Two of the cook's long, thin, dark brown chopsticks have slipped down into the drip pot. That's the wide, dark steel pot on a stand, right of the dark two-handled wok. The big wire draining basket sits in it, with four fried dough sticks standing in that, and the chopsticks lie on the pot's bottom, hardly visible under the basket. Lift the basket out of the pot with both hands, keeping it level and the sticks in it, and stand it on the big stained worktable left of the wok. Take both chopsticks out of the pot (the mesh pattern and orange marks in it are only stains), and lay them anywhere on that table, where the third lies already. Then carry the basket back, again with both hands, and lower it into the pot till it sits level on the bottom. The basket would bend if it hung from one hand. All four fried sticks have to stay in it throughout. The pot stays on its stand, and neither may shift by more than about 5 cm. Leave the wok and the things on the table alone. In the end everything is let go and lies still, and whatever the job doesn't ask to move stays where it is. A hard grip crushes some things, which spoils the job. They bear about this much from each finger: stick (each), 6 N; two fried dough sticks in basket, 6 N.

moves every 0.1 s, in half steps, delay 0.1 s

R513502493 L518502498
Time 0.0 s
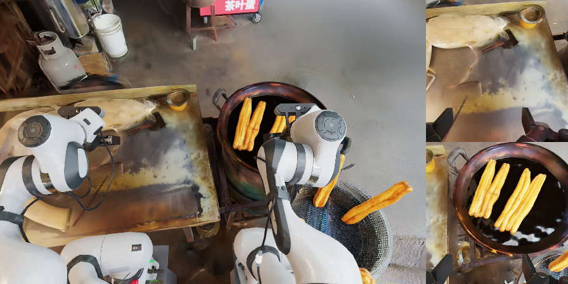C558 R562687373499588547600499502090e545644223 L405687369498588547600500504090e427644220

R525502484498502500500 L534502496498502500500
R548506470496504501500 L570504492496504501500
R571508454496504501500 L600506489496504499500
R598508436494506501500 L640508483493508497500
R615506421493508504500 L665508477491510498500
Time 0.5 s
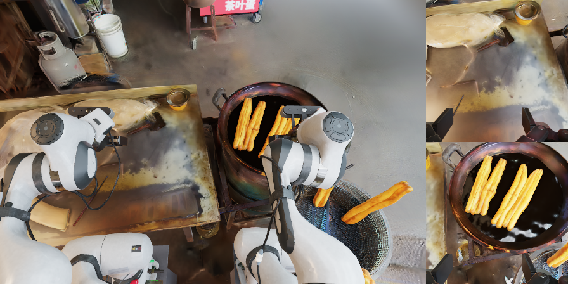C558 R568689370499590544600501500090e544644223 L413688369498589545600501501090e426644220

R625504411493512504500 L682510471489512498500
R630502405491512504500 L690510467487512499500
R629502403491514504500 L692508467485514497500
R627502404489514505500 L690504471483516498500
R628504406487516505500 L692504477479518499500
